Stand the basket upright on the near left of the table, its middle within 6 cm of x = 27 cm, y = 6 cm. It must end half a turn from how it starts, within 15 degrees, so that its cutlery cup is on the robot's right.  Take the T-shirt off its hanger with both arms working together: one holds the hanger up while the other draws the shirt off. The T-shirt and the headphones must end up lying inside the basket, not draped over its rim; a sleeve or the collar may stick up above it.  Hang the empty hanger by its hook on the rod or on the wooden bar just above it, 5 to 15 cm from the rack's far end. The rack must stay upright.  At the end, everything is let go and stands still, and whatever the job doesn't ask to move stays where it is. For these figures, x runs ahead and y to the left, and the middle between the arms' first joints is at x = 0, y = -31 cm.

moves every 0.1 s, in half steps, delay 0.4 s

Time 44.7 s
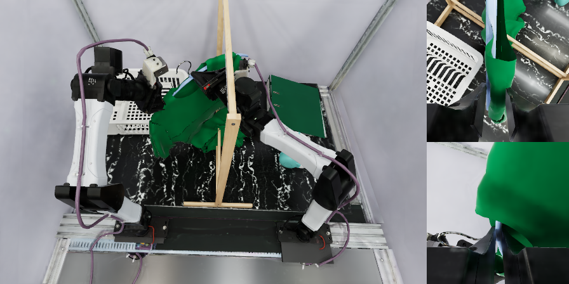C560 R487626387443491581519595524007 L464640368568559544556497417025

R494542500506502481494
R491546497504502482494 L501500504
R489552496503502484494 L503500505
R491550497501502485494 L503500505
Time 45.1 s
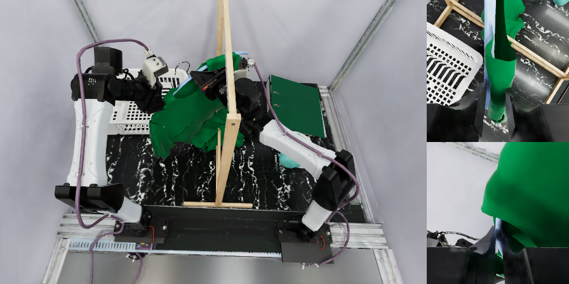C560 R486625386443489582522593528007 L464640368568558544555497417025

R488554498500502487494 L506500508
R486558497498502487494 L508500509
R485560495496502488494 L507498511
R481564494496500488494 L508498515
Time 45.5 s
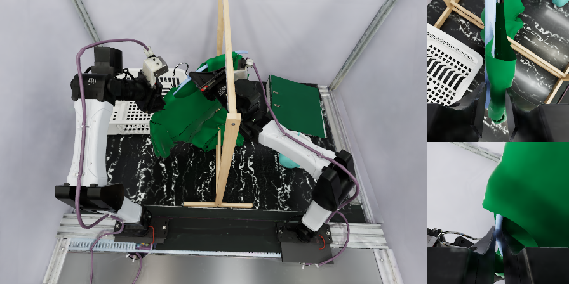C560 R486625385443488581524592531007 L465640368569558543555497417025

R479568493494500487494 L509496518
R480564496493500489494 L507496517
R482560496495498490494 L503494518501494503490
R482556496494498492494 L501492517503494503490
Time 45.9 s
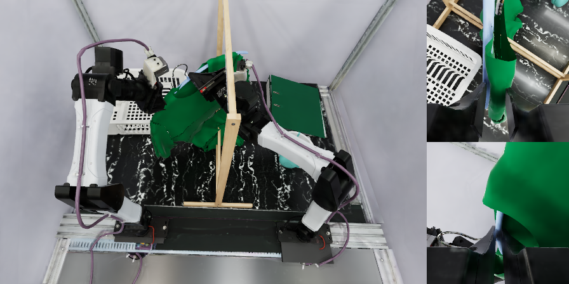C560 R485625385444487582525592532007 L465640368569558543555496417025

R482556496494496492494 L499492516503494503490
R482556496494496492494 L499492516503494503490
R482556496495496490494 L497494516503494503490
R482554496493496489494 L496498513503494503490
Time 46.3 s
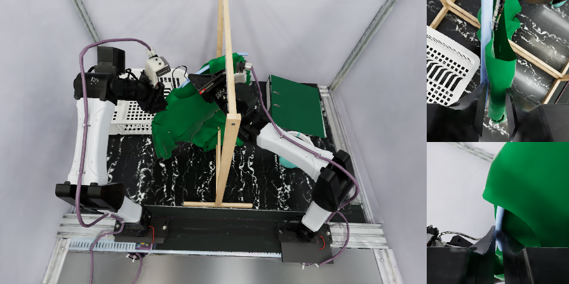C560 R485626385446487583526591531007 L466640368570558542555495416025

R487544500494498492494 L495496509
R496530505496500492494 L497494508
R504518508497502495494 L499494504
R506508506 L499494502
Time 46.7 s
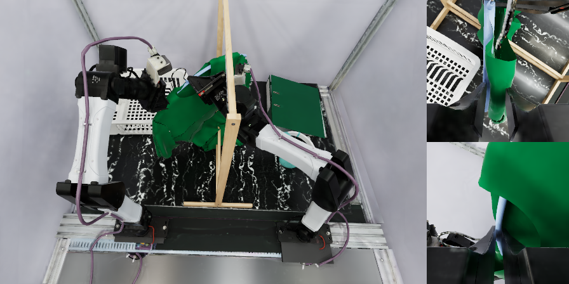C560 R484628384445488582526591531007 L467640368569559542555495417025

R506506506 L499494502
R506506506 L499494502
R506506506 L499494502
R506504506 L500494500
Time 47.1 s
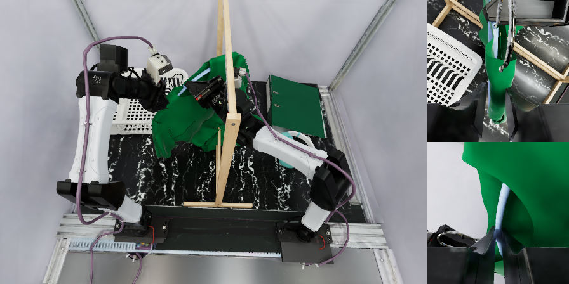C560 R482632383443490582527591530007 L467640369567560543557495418025

R505504504 L500494500
R503504503 L500494500
R502504501 L500496500
R502504501 L500496500
